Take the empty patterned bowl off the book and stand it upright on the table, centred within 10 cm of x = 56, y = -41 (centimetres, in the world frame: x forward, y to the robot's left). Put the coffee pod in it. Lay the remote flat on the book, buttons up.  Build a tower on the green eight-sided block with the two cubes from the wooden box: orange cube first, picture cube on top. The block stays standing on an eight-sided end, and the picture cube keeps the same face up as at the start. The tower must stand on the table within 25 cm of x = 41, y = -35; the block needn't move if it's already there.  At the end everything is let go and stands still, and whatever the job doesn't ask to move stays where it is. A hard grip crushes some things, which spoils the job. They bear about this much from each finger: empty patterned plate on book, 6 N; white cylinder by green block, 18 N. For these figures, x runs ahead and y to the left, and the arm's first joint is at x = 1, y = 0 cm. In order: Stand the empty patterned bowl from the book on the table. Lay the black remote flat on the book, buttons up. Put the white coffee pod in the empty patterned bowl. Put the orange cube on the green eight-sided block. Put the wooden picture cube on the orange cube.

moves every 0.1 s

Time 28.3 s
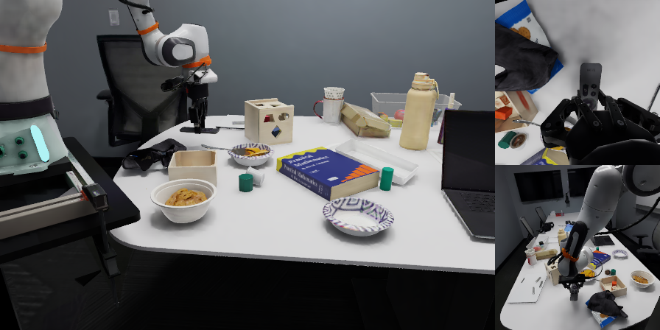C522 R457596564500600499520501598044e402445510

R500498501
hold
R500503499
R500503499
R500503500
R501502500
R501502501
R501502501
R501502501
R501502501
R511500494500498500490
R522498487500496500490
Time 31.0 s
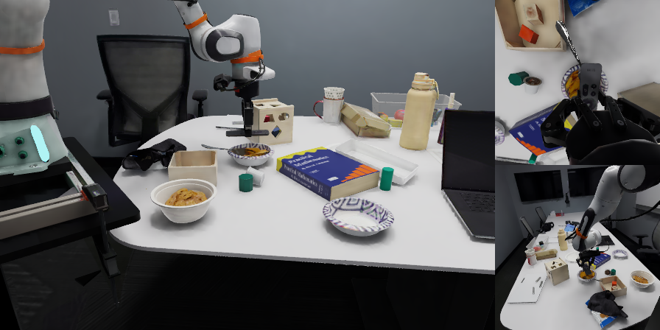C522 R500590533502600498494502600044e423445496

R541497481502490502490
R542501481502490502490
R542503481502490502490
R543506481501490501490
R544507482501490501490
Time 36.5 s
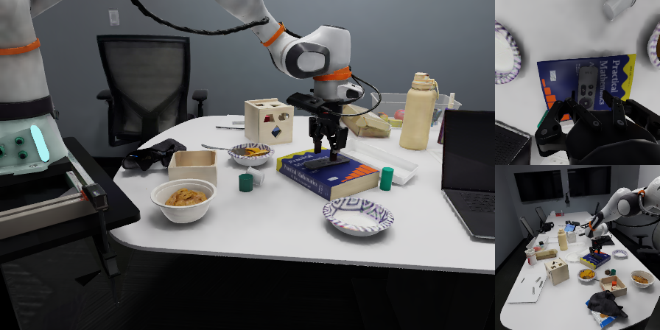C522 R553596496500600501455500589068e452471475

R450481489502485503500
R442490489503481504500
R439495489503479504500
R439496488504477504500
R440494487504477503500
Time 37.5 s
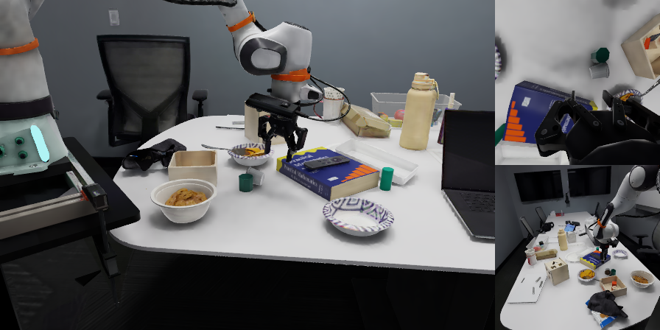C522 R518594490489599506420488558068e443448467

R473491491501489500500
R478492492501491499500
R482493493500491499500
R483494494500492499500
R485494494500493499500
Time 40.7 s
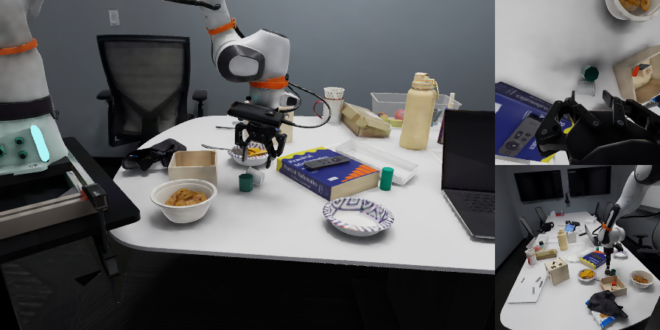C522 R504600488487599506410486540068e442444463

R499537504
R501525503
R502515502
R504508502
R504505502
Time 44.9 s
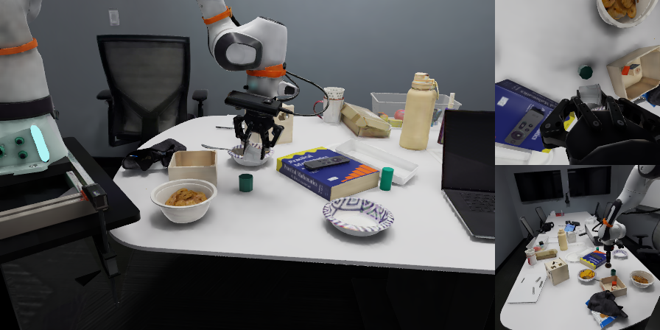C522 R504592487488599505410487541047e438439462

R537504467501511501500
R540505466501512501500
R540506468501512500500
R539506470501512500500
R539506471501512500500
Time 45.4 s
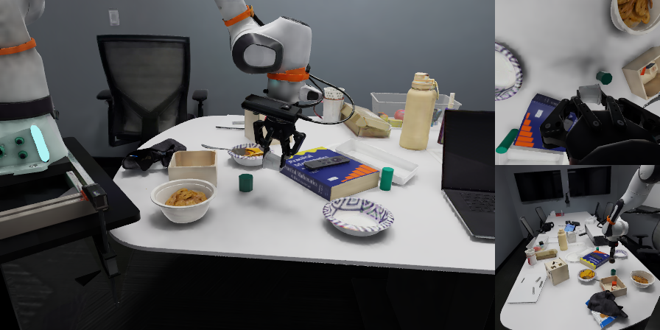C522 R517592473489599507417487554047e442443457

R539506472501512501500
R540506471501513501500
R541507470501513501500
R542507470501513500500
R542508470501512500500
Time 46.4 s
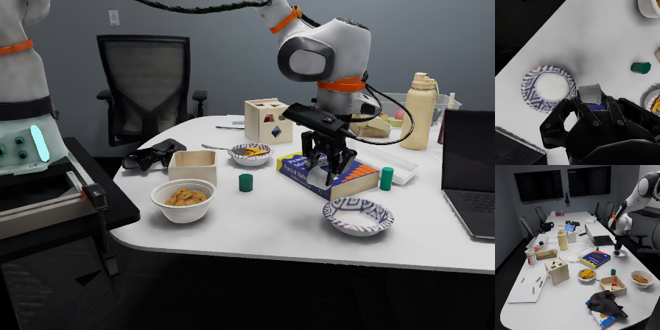C522 R542592448491599510436487576047e451458447

R539508476501511500500
R535509481501509500500
R530509486501508500500
R528509487501508500500
R526509487501508500500
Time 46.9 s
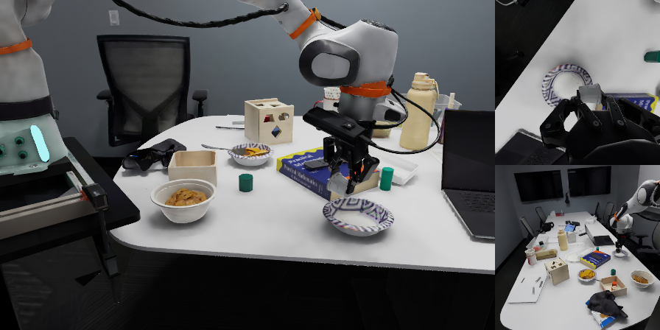C522 R552593440492599510445487582047e455467444

R526509486501508499500
R525509485501507499500
R525510484502507499500
R522518487502507500500
R519524490501506500500
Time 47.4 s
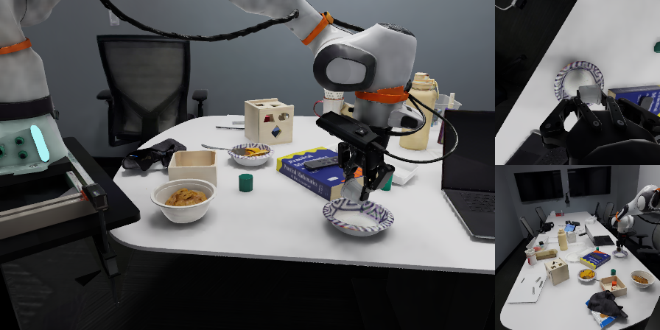C522 R558595434492599512452486587047e457475442

R515528494501505499500
R512526497501504499500
R508522500
R506518500
R504515500
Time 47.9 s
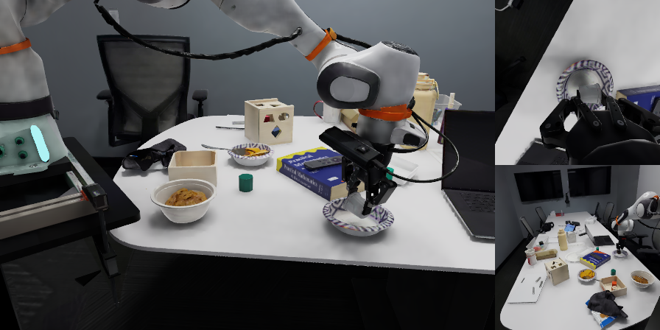C522 R560602433492599512455486588047e458484441

R503513500
R503513500
R503513500
R503513500
R505511500
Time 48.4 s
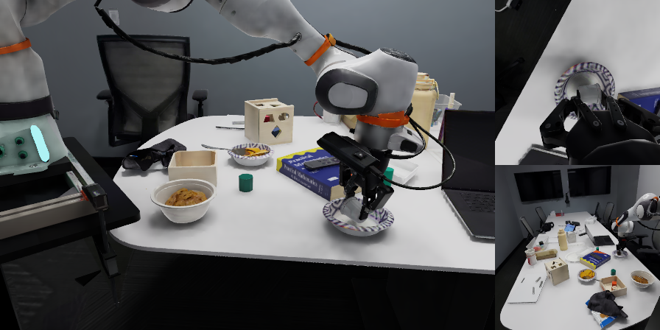C522 R558605433491599512455485588047e459485441

R506509500
R506507500
R507506500
R507505500
R507505500
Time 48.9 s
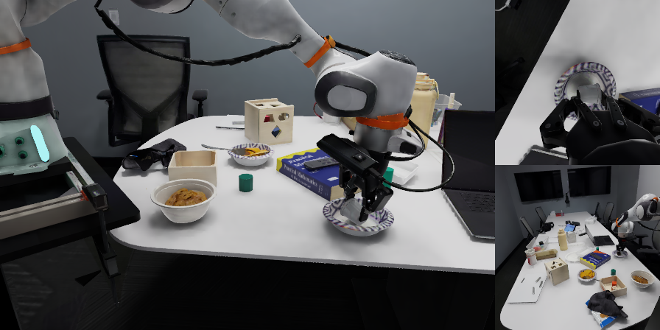C522 R559606433492599512455485588047e459486441

R505505500
R503504499
R502503499
hold
hold
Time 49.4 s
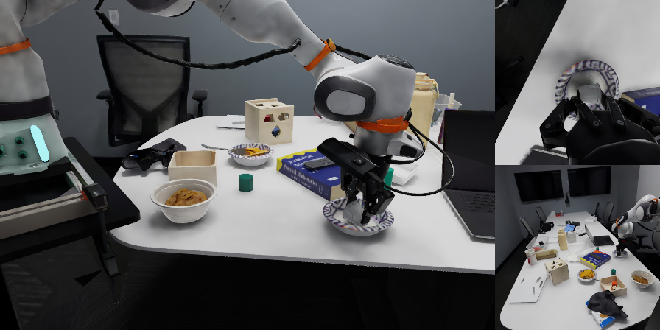C522 R560607433494599513456486589047e459487440

hold
hold
hold
hold
R499499500500499500521
R499499500500499500521
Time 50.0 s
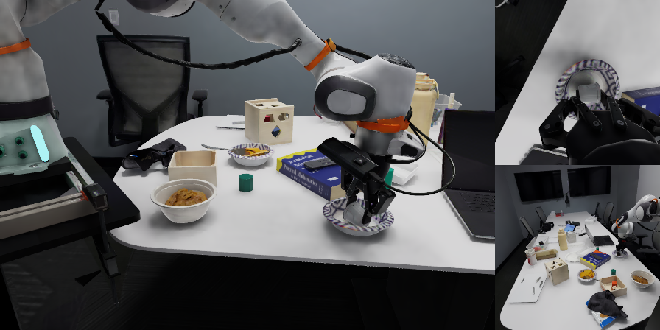C522 R560607433494599513455486588054e459487440

R499499500500499500518
R499499500500500501509
R496495501
R492491501
R489487501
R486484501
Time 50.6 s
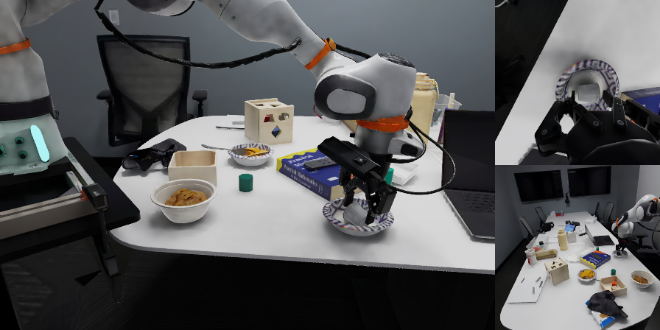C522 R560606433494599513455486588068e459486440

R485471502
R486459503
R482460506499501500484
R477466510499503500484
R471475513498505500486
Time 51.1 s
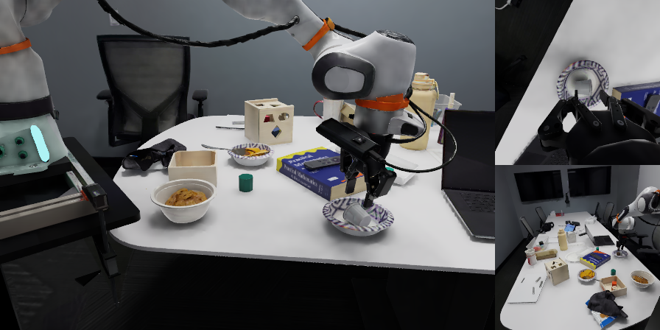C522 R559596433496599513456486589054e457475441

R468482515498506500500
R466486516497507500500
R466488516496508500500
R466488516496509500500
R466488517496509500500
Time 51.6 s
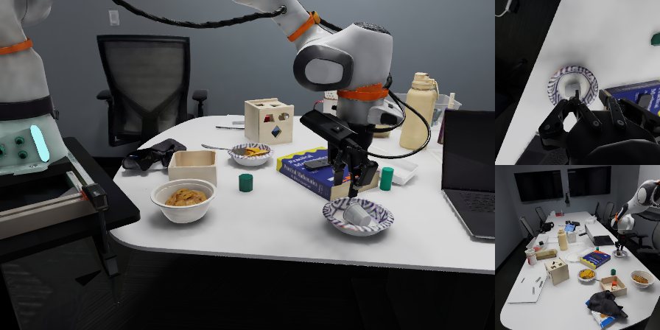C522 R553594438498599511460489591052e454465445

R460487521496512499500
R455485525495514499500
R449484528495515498500
R446483530495515498500
R443482529495514498500
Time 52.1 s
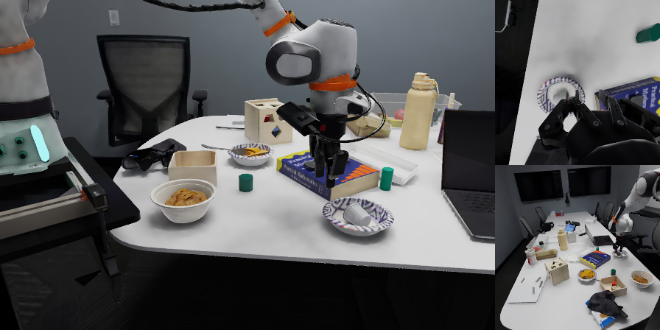C522 R542592448502600506474495597052e449454453

R442482527495514498500
R442482526495514498500
R442483526496514498500
R443484526496514497500
R444485526496514497500
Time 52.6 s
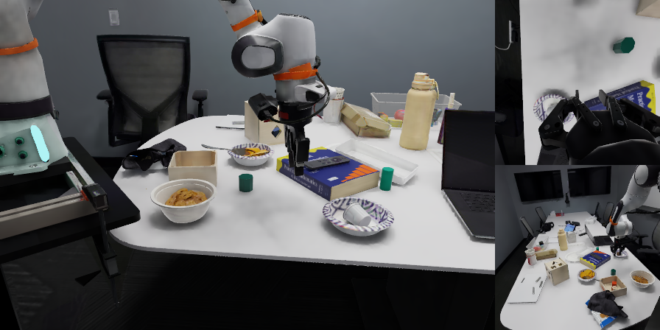C522 R528590457505600500488500599052e442444461

R444486526496514497500
R445487527496514497500
R446488527496514497500
R446490527496514497500
R447491526496514497500
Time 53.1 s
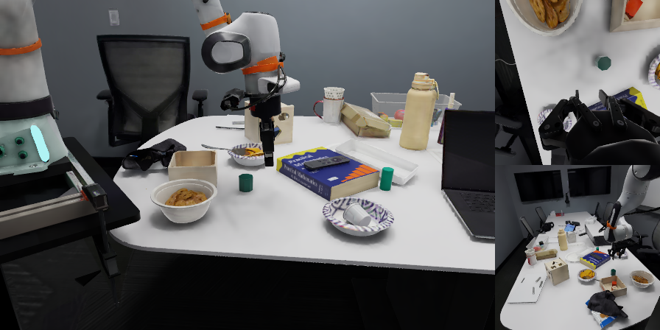C522 R510588469508599493506507600052e432437473

R447493526496513496500
R448494525496513496500
R448496525496513497500
R449496525496512497500
R450497525497512497500
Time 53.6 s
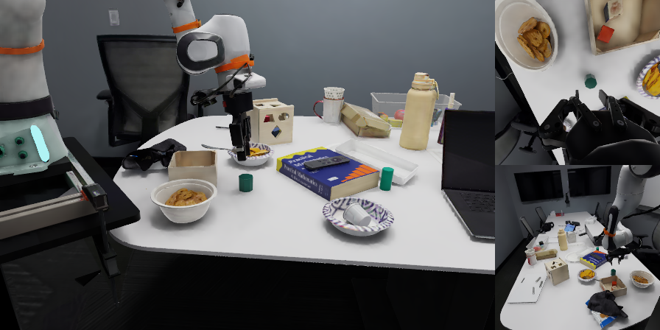C522 R495589479510598486522512597052e421434485

R451497525497512496500
R451498525497513496500
R451499524497513496500
R451500524497513496500
R454501522497512497500
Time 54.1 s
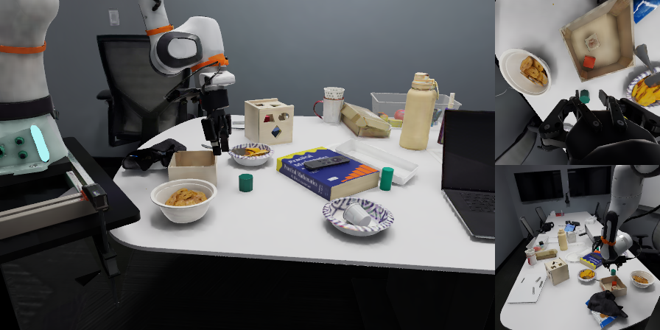C522 R479590489512597480536515592052e409434495

R460502518497511497500
R466502514497510498500
R476502506498508499500
R479501504498507500500
R481501502498507500500
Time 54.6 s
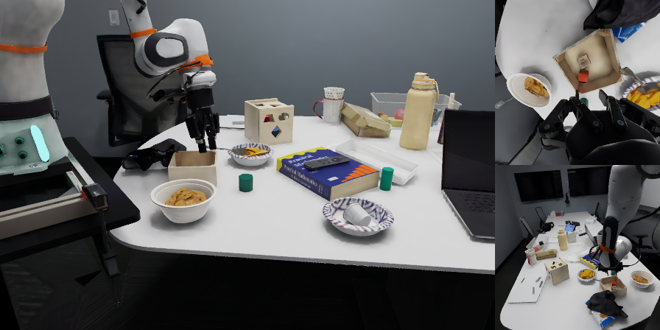C522 R471590495514596476544515588052e400434501

R481501502498506501500
R481501503498506501500
R481501503498505501500
R482501502498505501500
R482501502498505501500
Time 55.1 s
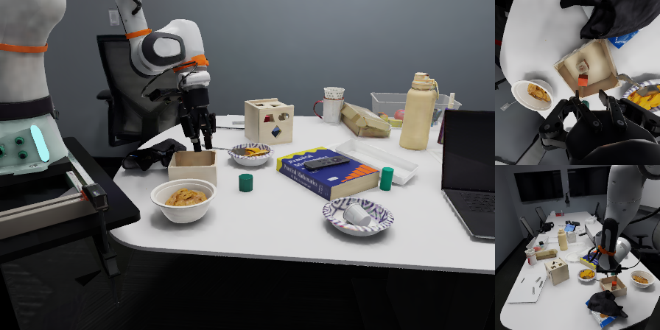C522 R467591498514596474548516586052e396435503

R483501502499505501500
R485501500499504501500
R488500498499503501500
R489500497499503501500
R490500497
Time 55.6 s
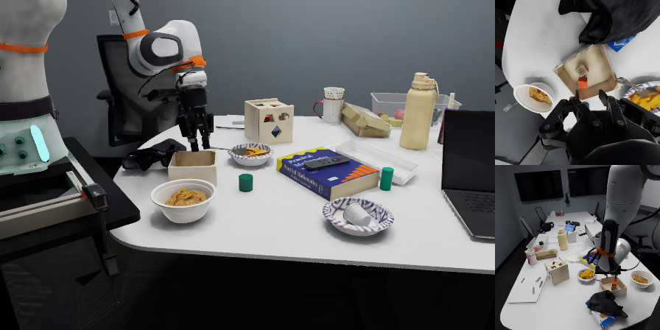C522 R466591499514596474550516585052e395435504

R490500497
R490500497
R492499498
R494499499
R497499500
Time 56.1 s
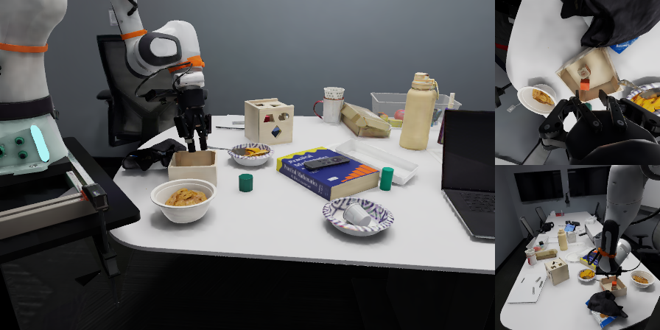C522 R463591498512595472551518584052e394435504

R498499500
hold
hold
R500498501
R500498501
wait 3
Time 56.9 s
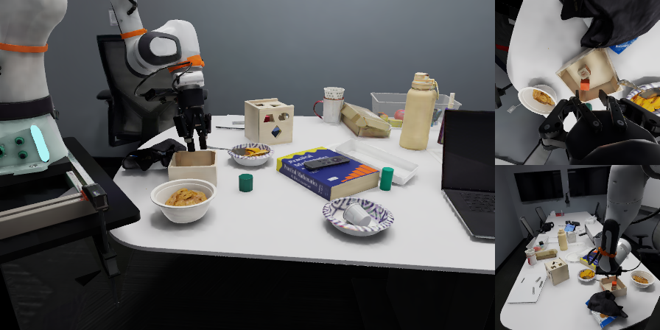C522 R463591498512595473552517584052e394435503

hold
hold
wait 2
R505511498500498500492
R509522495500497500492
R510528494500497500494
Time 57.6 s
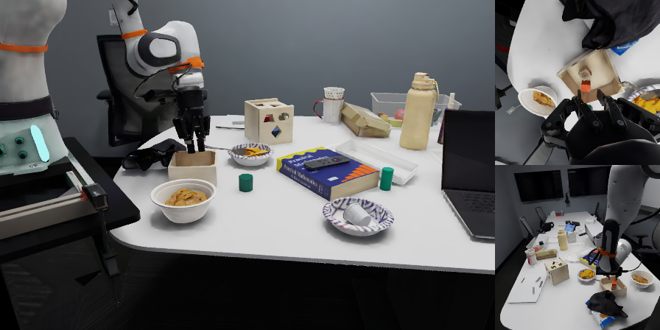C522 R463593497511596473551518584043e396435503

R513530494499497499500
R513528495499497498500
R512526498499497498500
R510525499499498498500
R509524499
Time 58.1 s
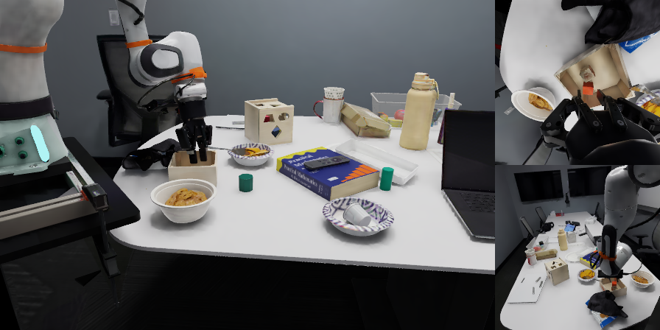C522 R464599495510596473551518584043e402439505

R509523499
R509523499
R508523498
R506523497
R505521498
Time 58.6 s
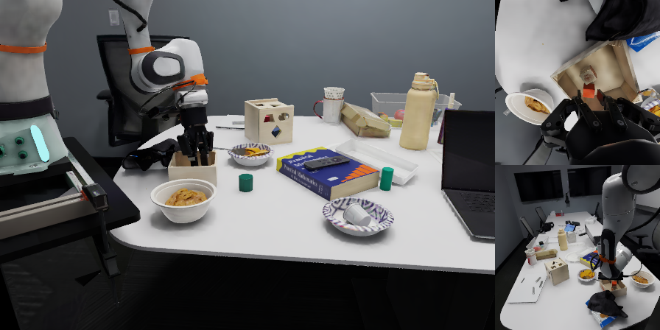C522 R465603494511596473551518584043e405443507

R505519498
R505516499
R505514500
R505513500
R504512501
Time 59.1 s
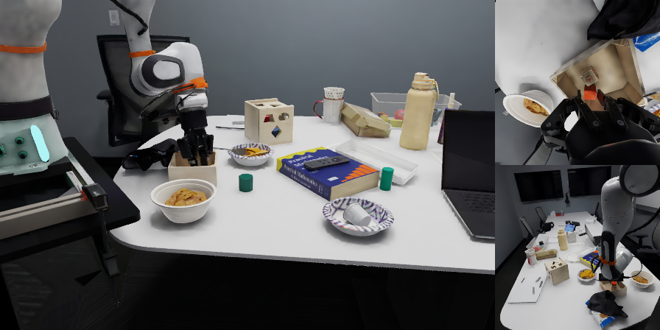C522 R465605493511596473551518584043e406444507

R504511501500498498460
R504510500500499499460
R503507499500499499460
R502504499500500499469
R501503499500500500470
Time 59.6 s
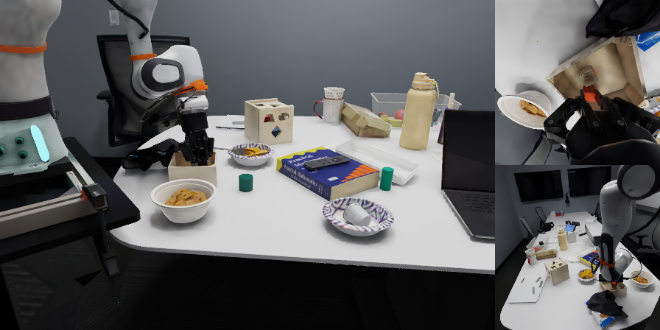C522 R466607493512596473550517585030e407446508

R500502499499499500470
R493496497
R486490495
R486483495500500500490
R486476495
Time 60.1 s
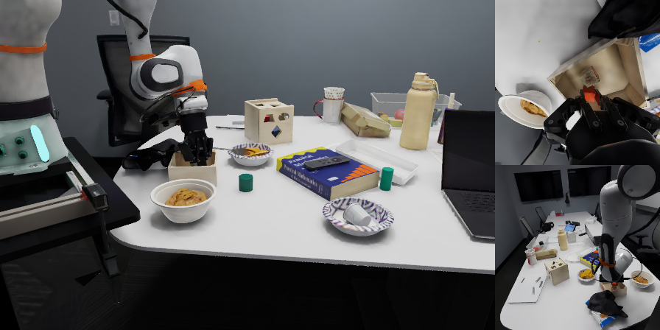C522 R465606493513595473549518585030e406445508

R488469497501500499490
R490464499
R491455501503501499490
R491448502504501500490
R489457501504502502490
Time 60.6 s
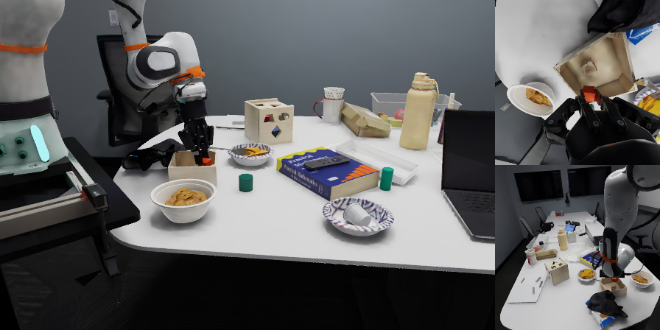C522 R467596493518595474550514586030e400440506

R485470501503501503490
R483482499502501504490
R484489497501500504490
R486491497500500504490
R487491497500500503490
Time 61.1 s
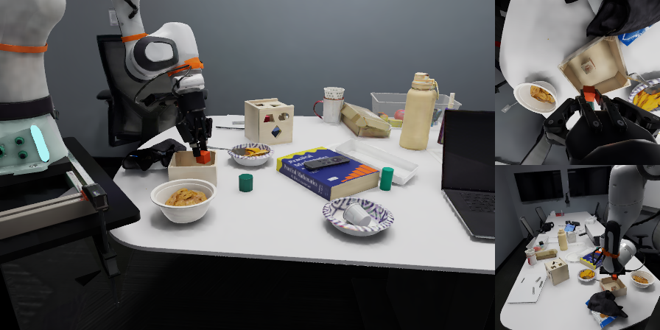C522 R466592493516596475550514585030e397435502

R489491499
R492493501
R495496501
R498498501
hold
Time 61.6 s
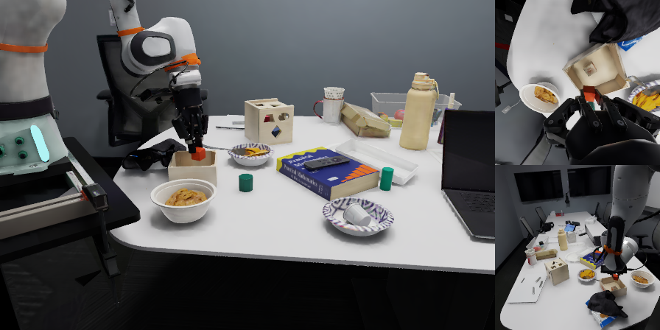C522 R463589493514596476550514586030e396432499

R502502500
R502502500
R502502500
R502502500
R502502500
R503502500
R503502500
R503502500
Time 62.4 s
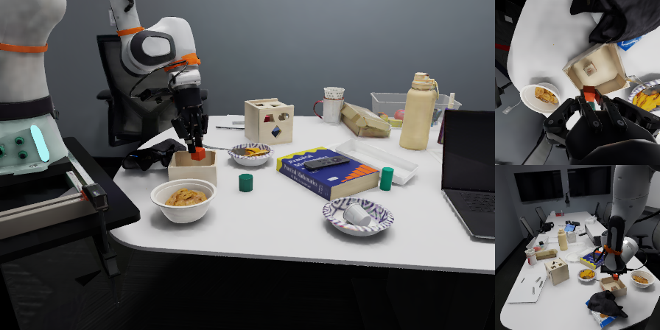C522 R463589493514596476550514585030e396432499

R503502500
R503502501
R502501501
R501501502
R500500501
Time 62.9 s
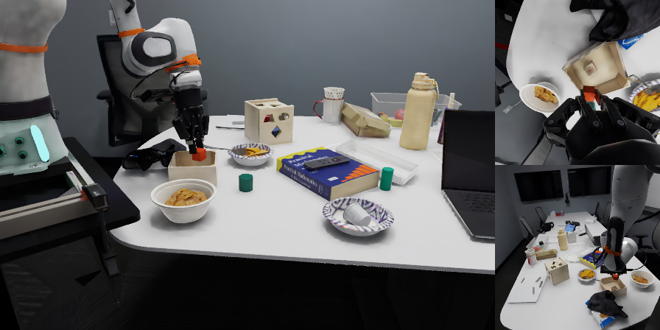C522 R463590493514596475550514585030e396432500

hold
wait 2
R509496497500493500490
R519492493500486500490
R530488489500479500490
R538486484501475501490
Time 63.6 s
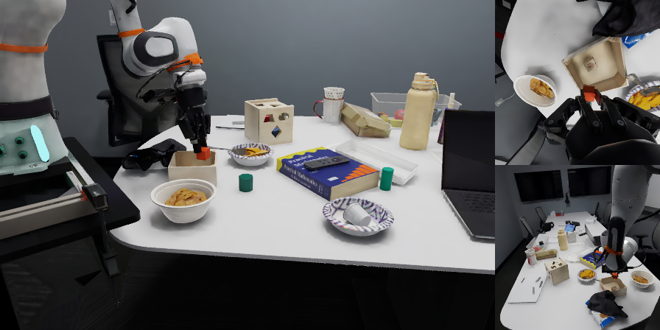C522 R468589492518595476539515591030e398432499

R540486483501474501490
R539486485502473501490
R538488488502474502490
R537491490503474502490
R539496490503474501490
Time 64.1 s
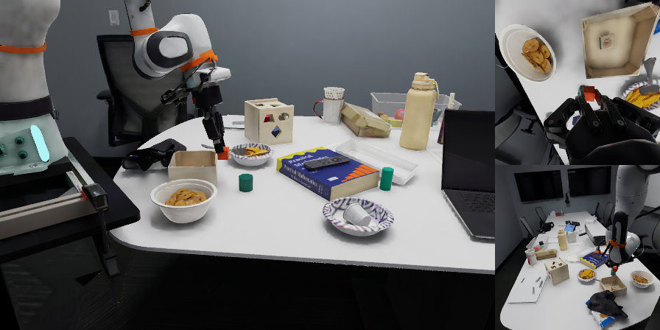C522 R482587486523596482509516598030e409432492

R540500489502473501490
R539504488502473501490
R536508489501473500490
R527507492501480500490
R521512493500484500490
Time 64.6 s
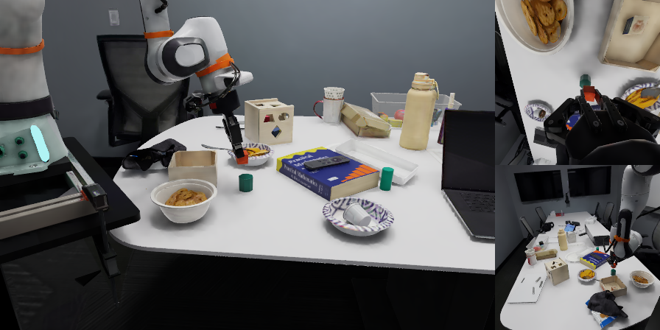C522 R494589481526596491481514597030e423433482

R517515496500487500490
R515517498500489499490
R512514497500491499490
R508513496500494499490
R504511497500495499490
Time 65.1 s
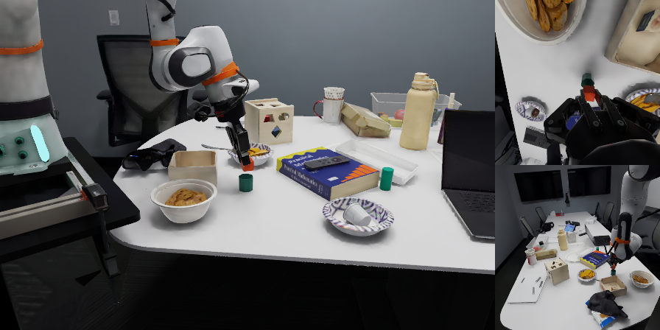C522 R497593480526596493473514595030e429437480

R501510498500496499490
R500510498500497499490
R500510497
R500510497
R501508497
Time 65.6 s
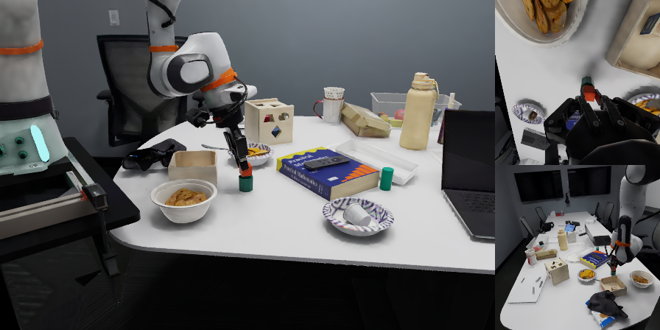C522 R496597480527596494472514595030e430440481

R502505497
R503503498
R504501498
R504500498
R504500498
R503500498
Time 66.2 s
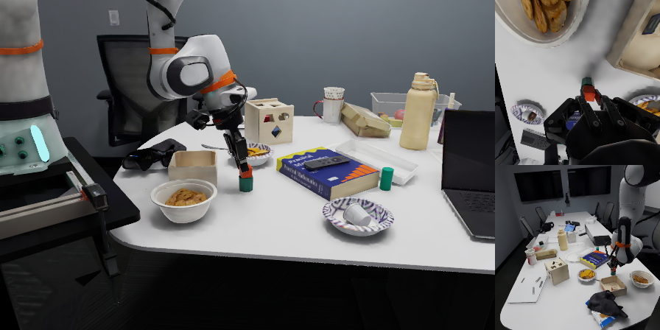C522 R496598480527596494471514595030e431441482

R502500498
R501500498
hold
hold
hold
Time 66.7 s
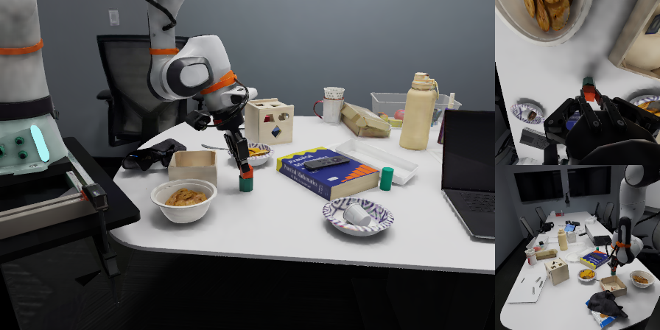C522 R496598479527596494470514594030e432441481

hold
R500500500500500500524
R500500500500500500524
R500499500500500500524
R500499500500500500516
